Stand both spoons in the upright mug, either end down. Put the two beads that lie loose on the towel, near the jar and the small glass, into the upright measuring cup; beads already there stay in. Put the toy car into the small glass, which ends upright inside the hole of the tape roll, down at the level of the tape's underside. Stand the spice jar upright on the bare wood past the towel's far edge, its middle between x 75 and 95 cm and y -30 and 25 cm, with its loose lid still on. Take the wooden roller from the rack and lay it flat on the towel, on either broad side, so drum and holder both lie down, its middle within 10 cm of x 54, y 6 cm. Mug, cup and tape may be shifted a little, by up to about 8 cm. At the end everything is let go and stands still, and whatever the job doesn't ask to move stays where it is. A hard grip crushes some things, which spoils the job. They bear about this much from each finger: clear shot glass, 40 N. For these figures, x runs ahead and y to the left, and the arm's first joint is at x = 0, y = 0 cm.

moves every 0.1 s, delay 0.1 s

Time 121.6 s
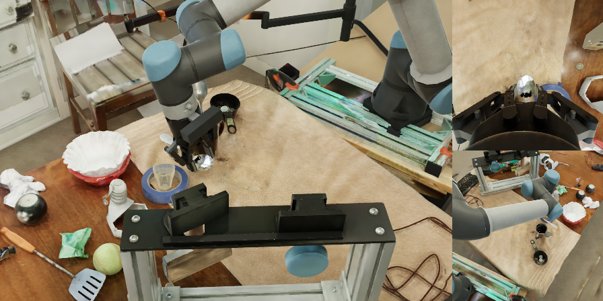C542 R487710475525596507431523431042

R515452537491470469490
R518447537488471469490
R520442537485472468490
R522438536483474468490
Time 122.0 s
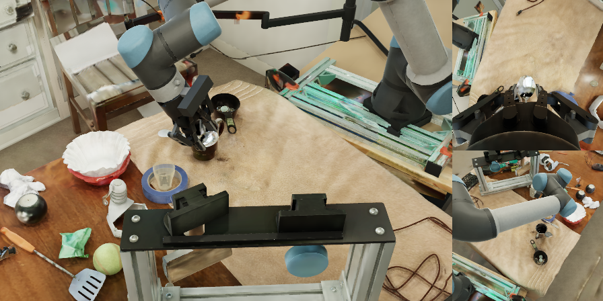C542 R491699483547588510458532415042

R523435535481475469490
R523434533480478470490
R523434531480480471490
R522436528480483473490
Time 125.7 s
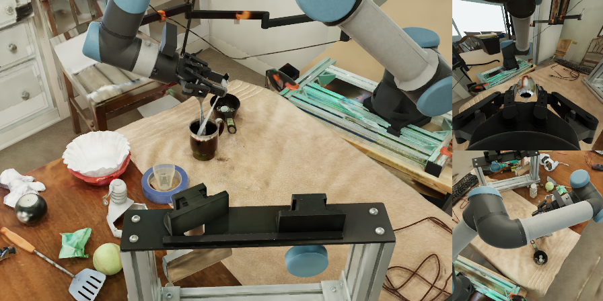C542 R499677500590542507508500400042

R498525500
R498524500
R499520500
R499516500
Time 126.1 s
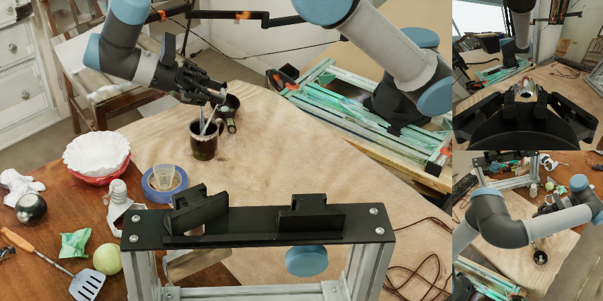C542 R498684500591541507508500400042

R500512500
R500508500500500499517
R501506500500500499517
R501504500500500499517
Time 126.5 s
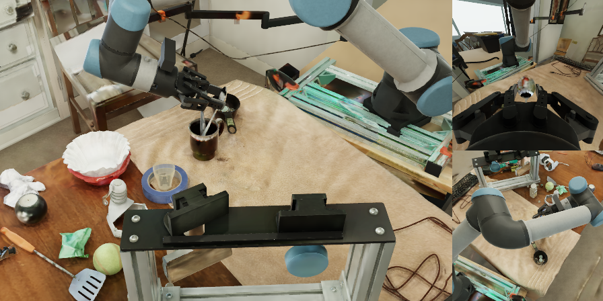C542 R498686500591541507508500400042

R501502500500500499517
R496498499500500499533
R491494499500500500518
R487490499500500500517
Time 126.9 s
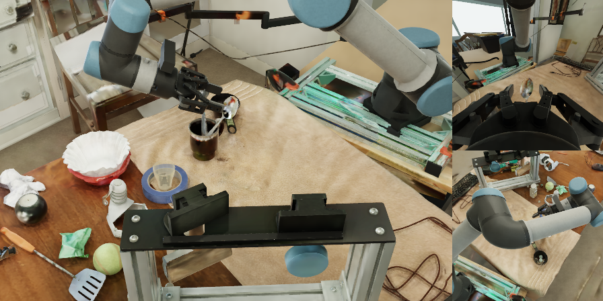C542 R498686500591541507508500400059

R483487499500500500517
R482486499500500500506
R481485499
R484487499
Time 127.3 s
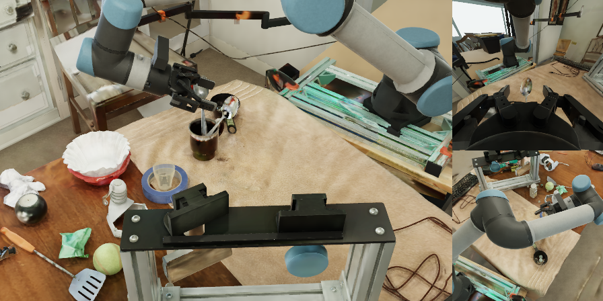C542 R494684500591541507508500400076

R488490499
R493494499
R496496500
R498498500
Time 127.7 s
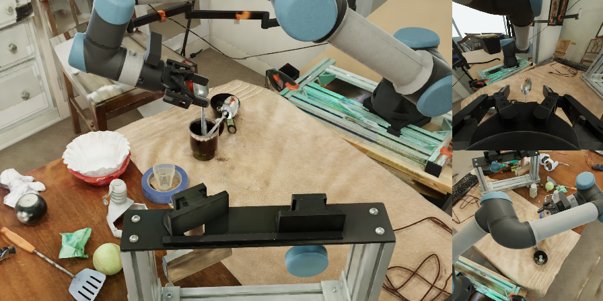C542 R491681500591541507508500400076

hold
hold
hold
R500501497501501501500
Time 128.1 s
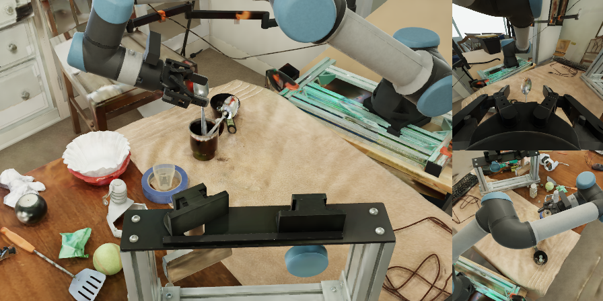C542 R491681500591541507508500400076

R499503488502504503500
R497505473505508507500
R494508455507515511500
R491508435509521515500
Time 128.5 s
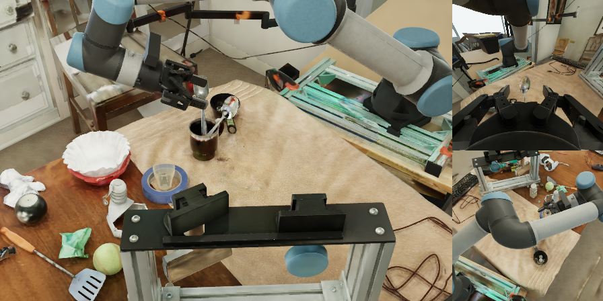C542 R490682497591542505505502400076

R488505417510528518500
R485500401510533519500
R483493387508538519500
R481484377506541518500
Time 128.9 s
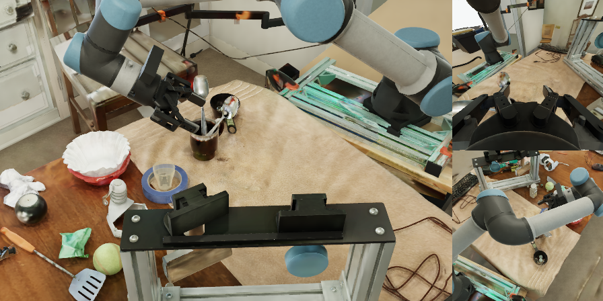C542 R486686477582555488479510403076

R480473370502543515500
R486473399500534511500
R487463398497534508500
R490453397494533505500
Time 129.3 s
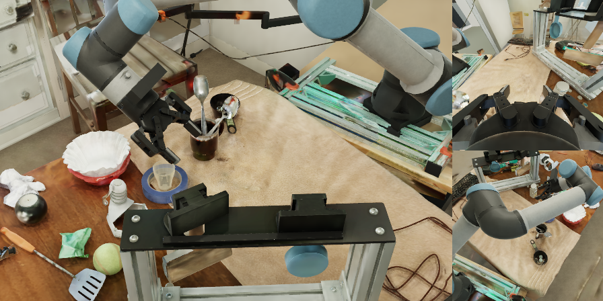C542 R481683449568564465448509415076

R493442392491534503500
R497432390489533500500
R501441416490525499500
R505438423489522497500
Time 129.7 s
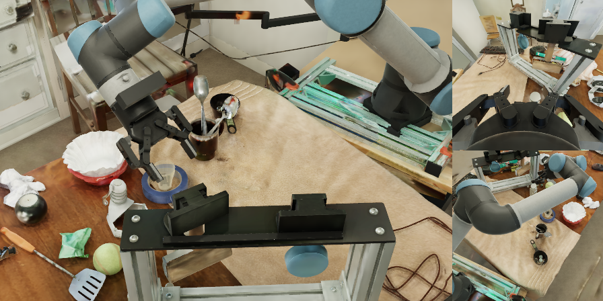C542 R479673424554563444426504433076

R509437431488518496500
R512437437488516495500
R513440445489513495500
R513450458491510496500
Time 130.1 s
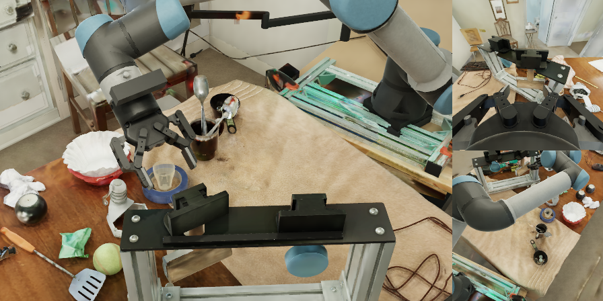C542 R479661409547555431417502445076

R511462472493506498500
R509473483496504500500
R507480491497502501500
R506484495
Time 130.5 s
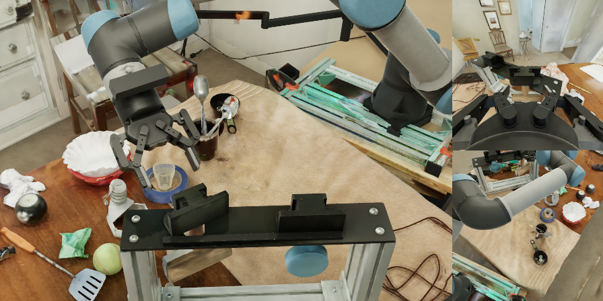C542 R481655403545550426414502449076

R506486497
R505487498
R505489499
R504492499
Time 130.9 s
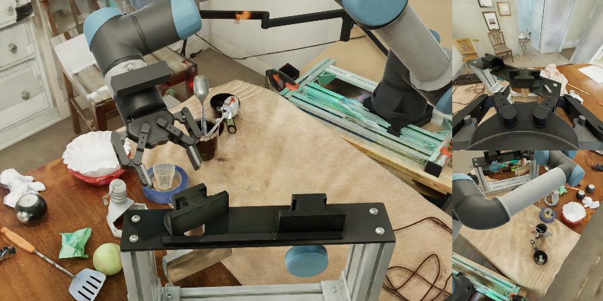C542 R482653402544550425414501450076

R502495500
R501498500
hold
R499502500
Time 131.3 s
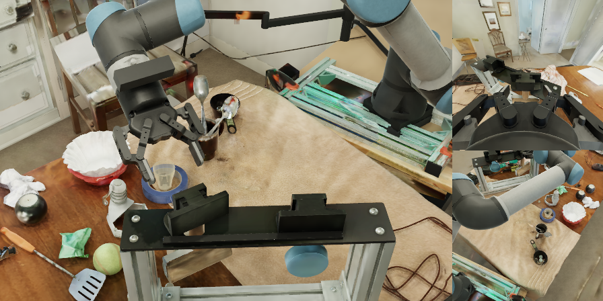C542 R482651402544550425414500450076

R499503500
R499503500
R499503500
R499503500
R499503500
R499503500
R499503500
R502506496
R506509492
R509512489500501499500
R512514486500502499500
R511511488
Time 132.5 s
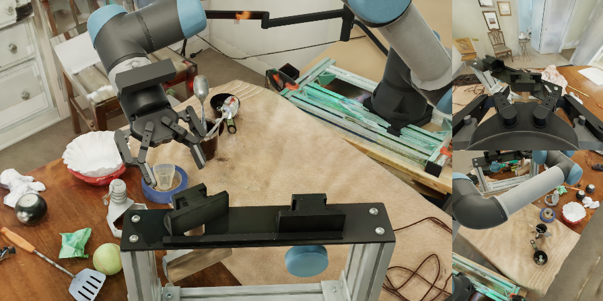C542 R483653400544550425414500450076

R511509487
R512506486
R512505484
R513505482
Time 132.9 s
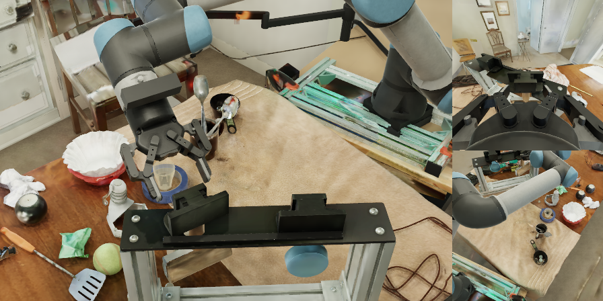C542 R486657397543550425413501451076

R511503485
R509502488
R507502490
R505500493
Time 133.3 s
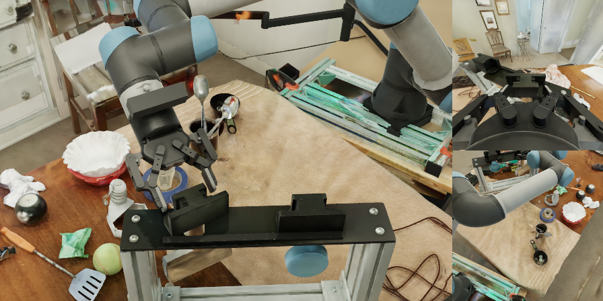C542 R488658394543550425413500451076

R504500495
R503500497500500500460
R503500498500500500460
R502500499500500500460
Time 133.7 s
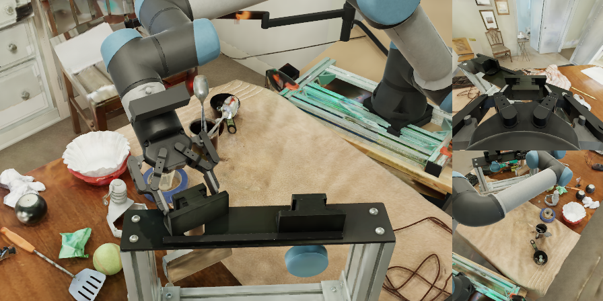C542 R488658392543550424413500451076

hold
R501499500500500500460
R501499500500500500460
R501496500500500500460
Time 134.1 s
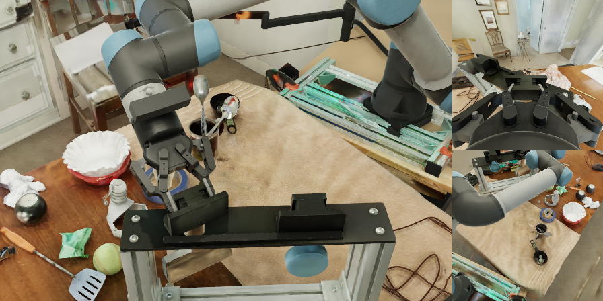C542 R489659392543550424413500451051

R501493500500500500460
R499493504
R496494508
R496494514
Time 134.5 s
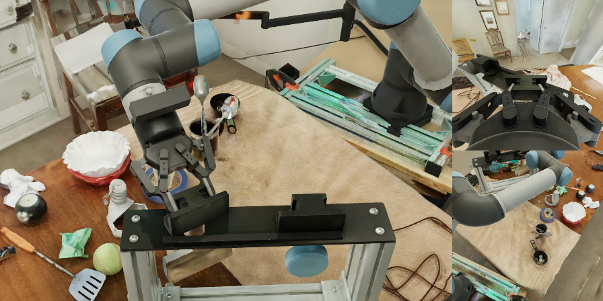C542 R489659392543550425413501451051

R495494519
R495494523
R496494526
R497494527
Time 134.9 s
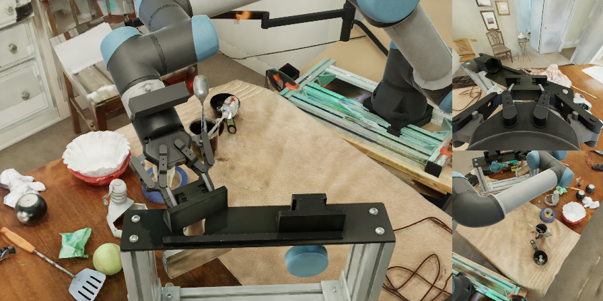C542 R488659395543550425413501451051

R497494524
R498490523
R498486522
R498482521
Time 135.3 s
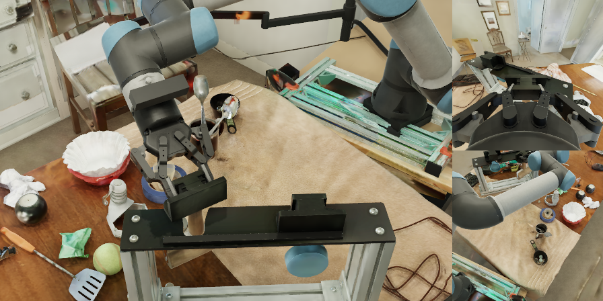C542 R488658400543550425413501451051

R498479522
R498479521
R498476518
R498474516
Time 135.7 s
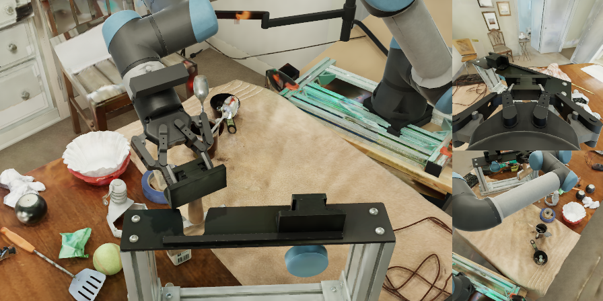C542 R488656405543550425413501451051

R498472513
R498470512
R498468511
R498470510
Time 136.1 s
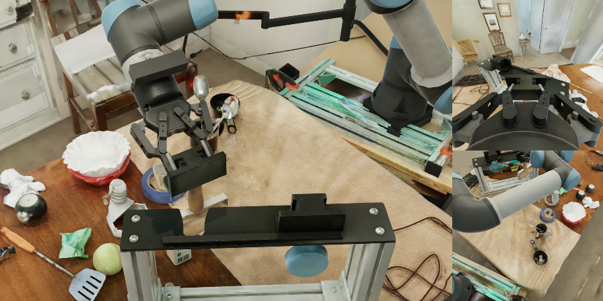C542 R488651408543550425413502451051

R498470510
R498470510
R498469510
R498468510
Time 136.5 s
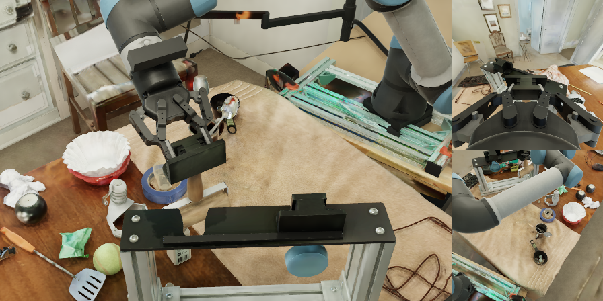C542 R487646409544550425413502451051

R499467510
R499470509
R499470509
R499470510
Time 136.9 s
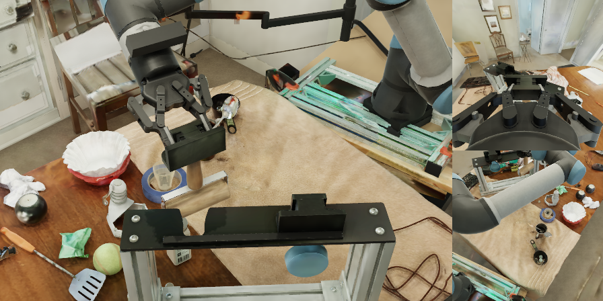C542 R487641411544550425413502451051

R499469510
R499468510
R499468510
R499470510
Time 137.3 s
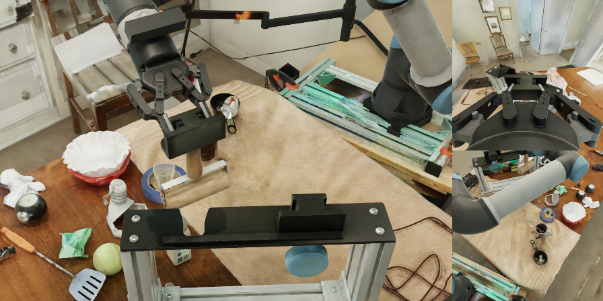C542 R487635412544550425413502451051

R499476508
R499481507
R499486505
R499489504
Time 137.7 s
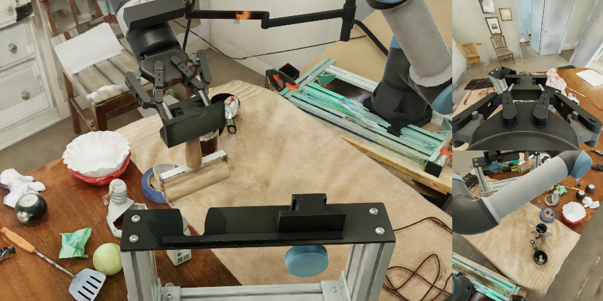C542 R487631414543550425413502451051

R499490504
R499491504
R499492503
R500494502
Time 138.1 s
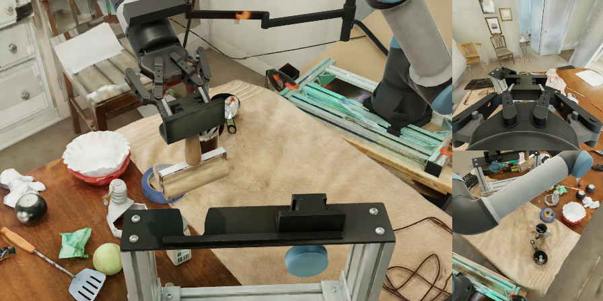C542 R487629414543550425413501451051

R500496501
hold
hold
hold
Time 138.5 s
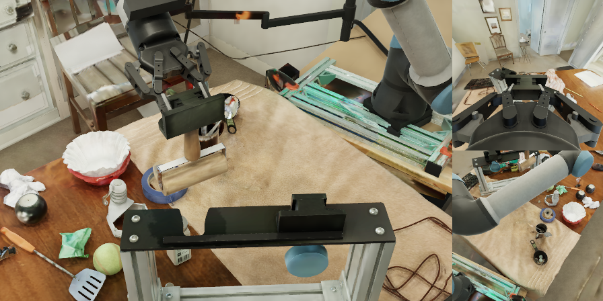C542 R487628415542550424413500451051

R500502500
R500502500
R500502500
R500502500
R500502500
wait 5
R500503500501501499490
R501510502505502497490
R502520504510504493490
R504532507516506488490
R506544511522509484490
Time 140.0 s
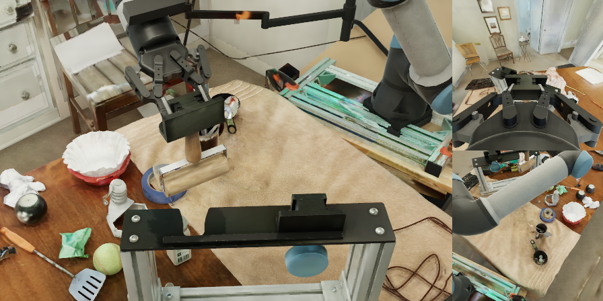C542 R487632416543552426412506453051

R508555514527512480490
R509565518532515477490
R510572521536517475490
R511576524539519475490
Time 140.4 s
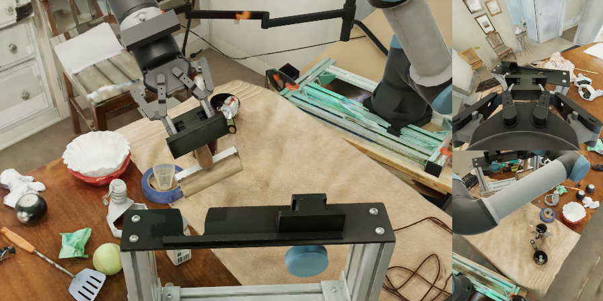C542 R488642419545559433411527464051

R512577526540520476490
R512578527540521477490
R511575527539521479490
R511570526536520482490
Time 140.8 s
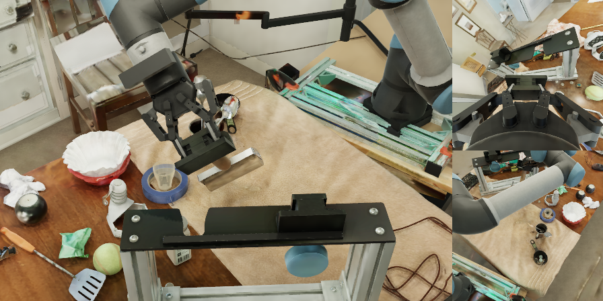C542 R491659425548570447415551491051

R510562524532518485490
R508552520527515488490
R506540515520511491490
R504529509514507494490
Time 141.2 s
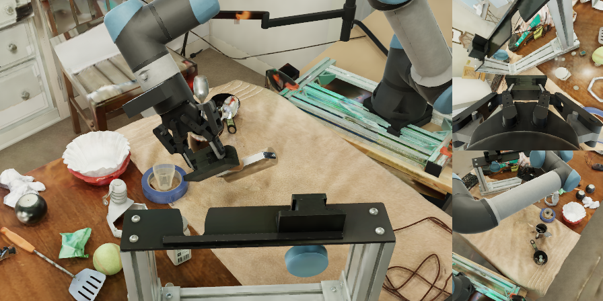C542 R493672432549577459422560519051

R503520504508504496490
R502515501505502497490
R502512499502501498490
R501510498
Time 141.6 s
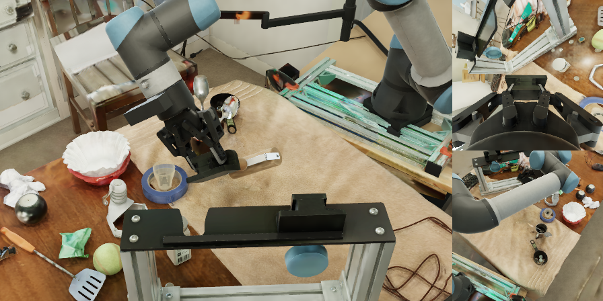C542 R494676434550578463425561528051

R501509498
R501508498
R501506498
R501504499
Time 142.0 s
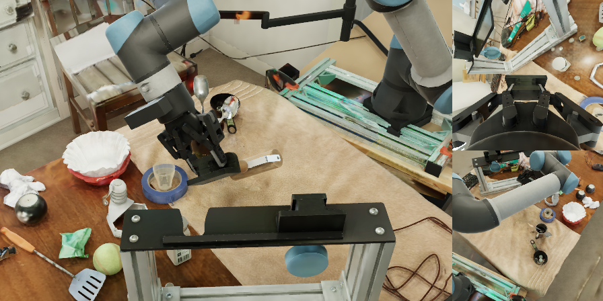C542 R494677434550578463426561528051

hold
hold
hold
R499498500
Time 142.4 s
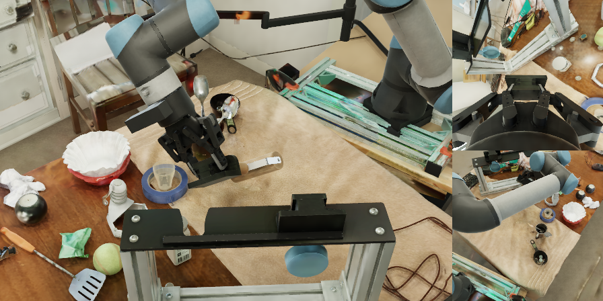C542 R494678433551578463426561528051

R499498500
R499498500
R499498500
R499498500
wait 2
R500501502502501500490
R502507505505503499490
R503516510511506497490
R506526516517510495490
R508535522523514494490
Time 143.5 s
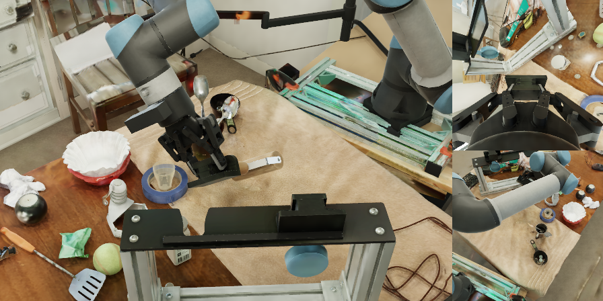C542 R494680435551579466428561534051

R510544527529518493490
R511552533534522493490
R512556537538524494490
R513558540541526495490
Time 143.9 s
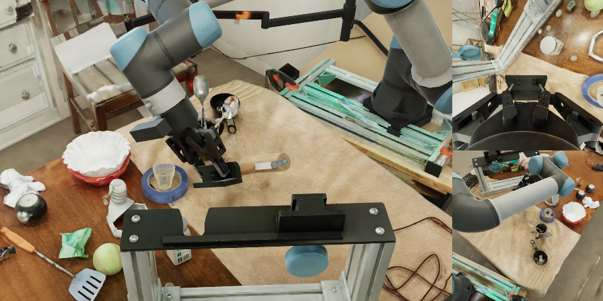C542 R496690441551583478439553558051

R514558542542527497490
R514555543541527498490
R513551542539526500490
R512546539536524502490
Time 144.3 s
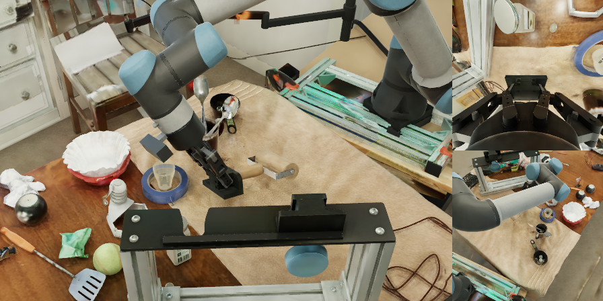C542 R499702450550586493454533582051

R510540535532521503490
R509533529526517503490
R507525522519513503490
R505517514513508502490
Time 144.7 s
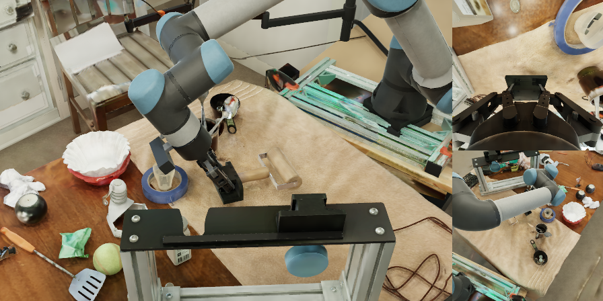C542 R501711459549587509471506595051

R504511508507505501490
R503507504504502500490
R502505502
R502504501
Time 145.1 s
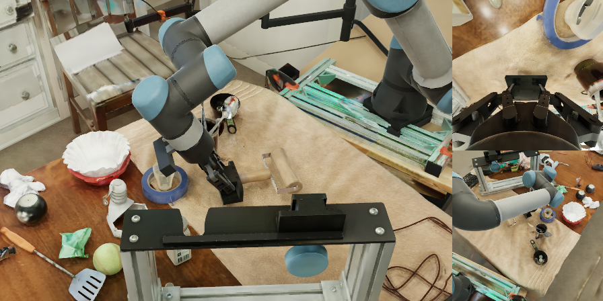C542 R502713461548587512474501597051

R502503501
R502502501
hold
hold
